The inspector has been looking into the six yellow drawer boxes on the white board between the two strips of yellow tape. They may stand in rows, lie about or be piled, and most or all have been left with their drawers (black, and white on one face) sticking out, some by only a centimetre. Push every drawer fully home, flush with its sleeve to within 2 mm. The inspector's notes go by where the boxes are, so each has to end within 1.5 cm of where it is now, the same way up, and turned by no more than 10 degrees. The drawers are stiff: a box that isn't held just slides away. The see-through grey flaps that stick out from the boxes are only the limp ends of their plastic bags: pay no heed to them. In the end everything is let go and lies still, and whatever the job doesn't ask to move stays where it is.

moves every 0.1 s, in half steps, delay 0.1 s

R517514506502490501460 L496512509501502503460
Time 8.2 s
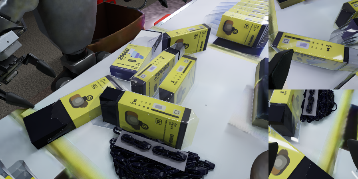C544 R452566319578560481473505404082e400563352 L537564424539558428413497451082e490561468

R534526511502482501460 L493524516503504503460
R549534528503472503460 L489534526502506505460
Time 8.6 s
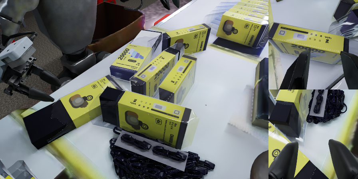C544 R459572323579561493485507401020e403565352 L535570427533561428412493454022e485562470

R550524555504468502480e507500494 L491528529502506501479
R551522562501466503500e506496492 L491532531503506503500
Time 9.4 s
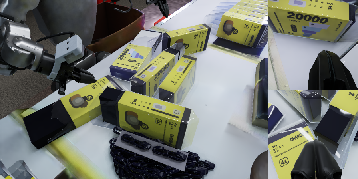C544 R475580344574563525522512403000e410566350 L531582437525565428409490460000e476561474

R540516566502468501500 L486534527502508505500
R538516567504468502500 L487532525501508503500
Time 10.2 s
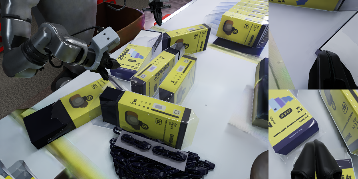C544 R488586368557563554556518419000e424569348 L525596447514568428407484467000e474559476

R529516568502470501500 L482536525505506504500
R526514564502470501500 L480536524504508506500
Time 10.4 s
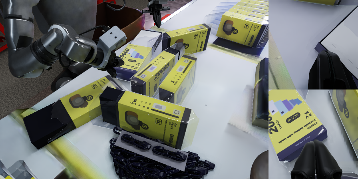C544 R491587374551562559563520425000e428569349 L524599448512568428406483469000e474559476

R516510542500480500500 L486524518503506503500e506486507
R509508535500484500500 L484520511503504503500e502484510
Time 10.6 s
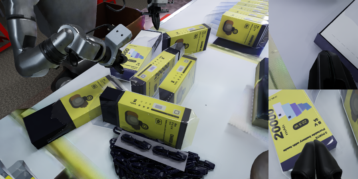C544 R492589378546562563568521429000e431569350 L522602450509570429406482471000e474558476

R507504534501484498500 L485516504
R507502534501484498500 L489514500499502502500
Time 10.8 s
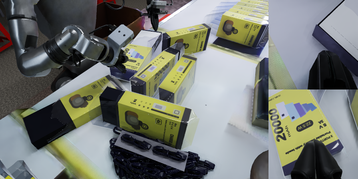C544 R492590381543562565570522432000e432570350 L521603450508570429406482472000e474558476

R507502529499486497500 L490512502501502503500
R504500526499488497500 L490510502
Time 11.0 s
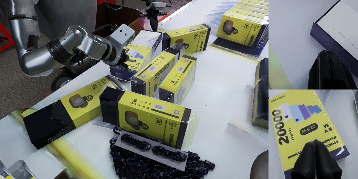C544 R492591383541562567573522435000e433570351 L521604450507570429406481472000e474558476

R505498522499490497500 L492508503
R505496518499492497500 L492508503501502503500e503486508
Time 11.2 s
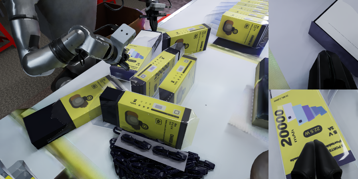C544 R492591385539562568574523437000e434570351 L520605450507570429406481473000e474558476

R506496516500492496500 L493508506e505484509
R504496515500492496500 L492506503
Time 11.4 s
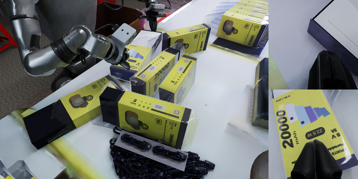C544 R492592386537562569575523438000e435570351 L519606450505571430406480473000e474557477

R506496516500492496500 L493504501
R505494513502494496500 L497502503502500501500
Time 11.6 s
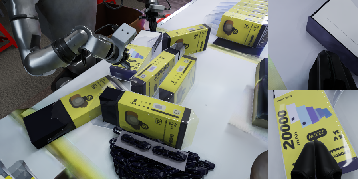C544 R492592387536562569576523440000e435570352 L519606450505570429406480474000e475557477

R507492510 L497502503
R506492505 L497500503
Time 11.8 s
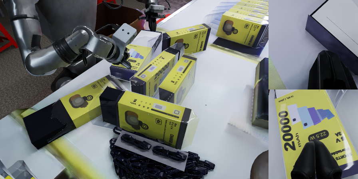C544 R492592388536562570577523440000e435570352 L519607450505571429406480474000e475557477

R505492504 L498498504
R505492504 L498498504
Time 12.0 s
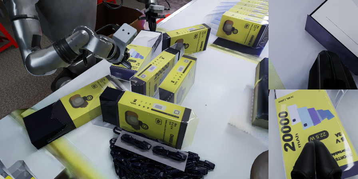C544 R492592388536562570577523440000e435570352 L519607450505571429406480474000e475557477

R505490504 L498500504
R503492503 L500498504
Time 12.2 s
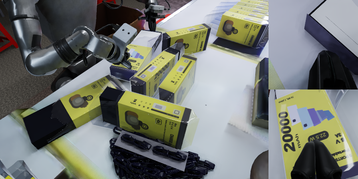C544 R493592388536561570577523441000e435570352 L518607450504571429406480474000e474556477

R501494503
R501496503
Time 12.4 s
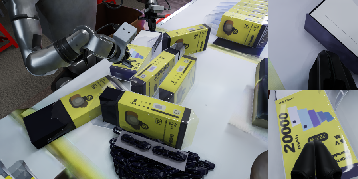C544 R493591388536561570578522441000e436570352 L518607450504571430406480474000e474556477

hold
hold
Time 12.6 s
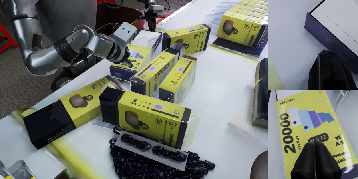C544 R493591389536561571578522441000e436570352 L519606451505571430406480473000e474556477

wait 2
R500528500 L500498496
R501556503499498497500 L500496491
R491572496497502507500 L498496486
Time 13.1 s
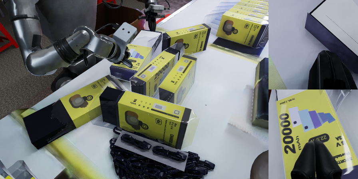C544 R493595389536561571578522442000e434571353 L518606450505571430406480473000e474556477

R479568488493506516500 L498498486
R483542490494506513500 L486498463499502502500
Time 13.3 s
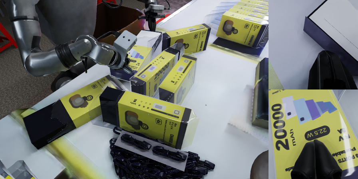C544 R492599389535561571578522442000e433572353 L518606449505571430406480474000e474556477

R484534491496506514500 L475498438497502503500
R484532491496506514500 L465496423494504504500
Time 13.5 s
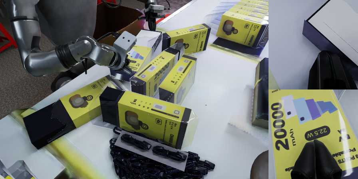C544 R492599389536561571578521442000e433572353 L518606447506573432406481471000e473556478

R484530493496506514500 L458494407489508504500
R484530493496506514500 L457494406490506502500
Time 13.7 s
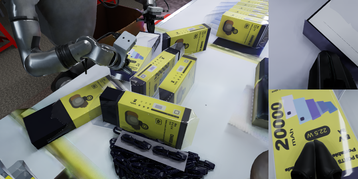C544 R492599389536561571578521442000e433572354 L515606440505572431406480472000e471556478

R484530493496506514500 L463494417492506503500
R484532493496506514500 L462494419492506503500
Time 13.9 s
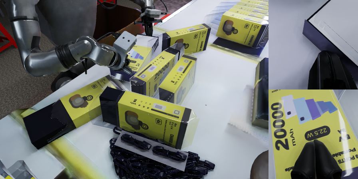C544 R492599389536561571578521442000e433572354 L513606434506572430406480472000e470557477

R484532491496506514500 L461494421492506503500
R484532491496506514500 L461494421492506503500
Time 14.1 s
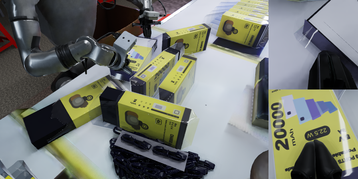C544 R492599389536561571578521442000e433572354 L510606429505572430406480472000e469558477

R484530493496506514500 L470494445494506504500
R484530493496506514500 L473494453494506504500
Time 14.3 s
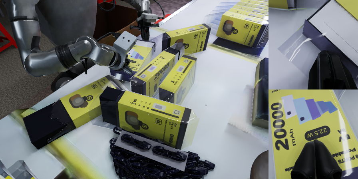C544 R492599389536561571578521442000e433572354 L509606425505572431406480472000e469559476

R484530493496506514500 L473494453492506503500
R484532493496506514500 L474494451492506503500
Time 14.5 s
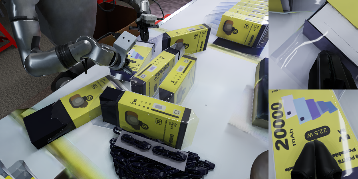C544 R492599389536561571578521442000e433572354 L508606422505572431406480472000e469560476

R484532491496506514500 L476494456492506503500
R484532493496506514500 L477494463492506503500
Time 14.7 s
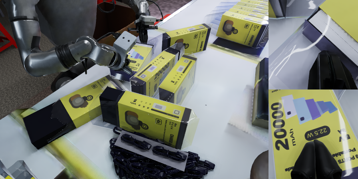C544 R492599389536561571578521442000e433572353 L507606420505572431406479472000e469560475

R485530493496506514500 L478494466492506503500
R484530493496506514500 L480494467493506501500
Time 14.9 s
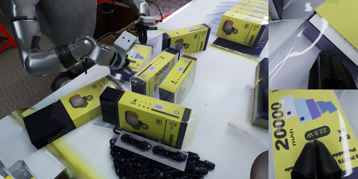C544 R492599389535561571579521442000e433572353 L506606419505572430406479472000e470561475

R484530493496506514500 L480494467493506501500
R485530493497506512500 L481494469493506501500
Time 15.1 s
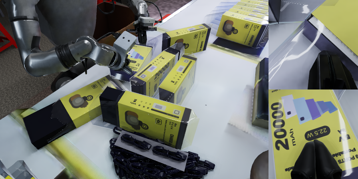C544 R492599389535561570579521442000e433572353 L506606417505572430406479472000e470561474

R484532491496506514500 L481494469494506504500
R484530491496506514500 L481494474494506504500
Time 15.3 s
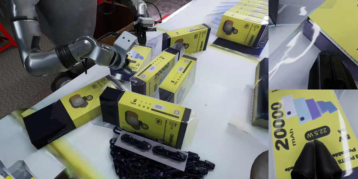C544 R492599389535561570579521442000e433572353 L505606416505572430406479473000e470562474

R484530493496506514500 L484494477494506504500
R484530493496506514500 L485494480493506501500
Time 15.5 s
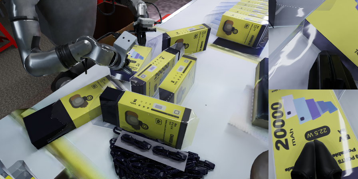C544 R492599389535561570579521442000e433572353 L505606416504572431406479473000e470562474

R484530493496506514500 L484494482493506501500
R484532493496506514500 L486494483493506501500
